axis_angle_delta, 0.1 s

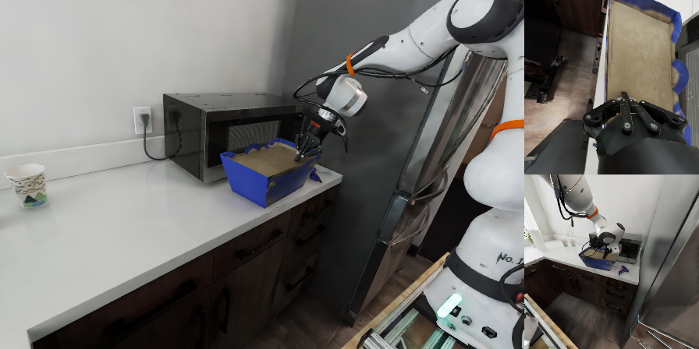R 616 -34 142, 11 47 -87, 93 25 25, 0. Camera -27 661 496, 70 -57 -43, -58 -80 13

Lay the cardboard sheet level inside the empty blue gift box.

position: 1.0 0.2 2.6; rotation: -0.04 -1.00 -0.07 1.6; gripper: 0.0
